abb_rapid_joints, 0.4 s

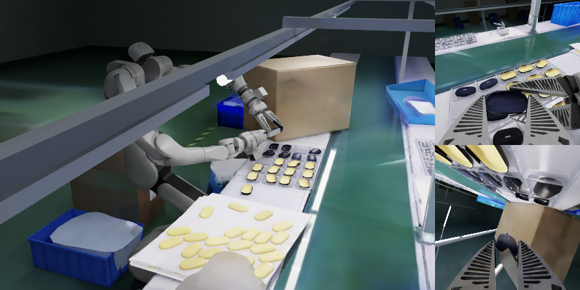R joints -45 -21 -74 -83 -155 -12 -3, 526 309 143, 38 93 0, -88 36 -33, 45. L joints 122 70 -42 -128 -77 50 1, 531 328 148, 74 -27 -62, -37 -93 -4, 84. Camera 971 -1660 803, -33 88 -34, 94 35 0
T_ROB_R: MoveAbsJ [-44.8,-20.9,-74.4,-83.5,-155.0,-12.0,-3.5], vmax, fine, tool0;
T_ROB_R: g_MoveTo 45.5;
T_ROB_L: MoveAbsJ [121.5,69.8,-42.4,-127.5,-77.1,50.4,0.8], vmax, fine, tool0;
T_ROB_L: g_MoveTo 83.7;

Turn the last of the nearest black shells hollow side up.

T_ROB_R: MoveAbsJ [-45.2,-24.8,-74.0,-87.5,-154.1,-11.7,-3.7], vmax, fine, tool0;
T_ROB_R: g_MoveTo 67.9;
T_ROB_L: MoveAbsJ [121.2,70.1,-42.5,-125.7,-75.4,50.3,-1.7], vmax, fine, tool0;
T_ROB_L: g_MoveTo 73.0;
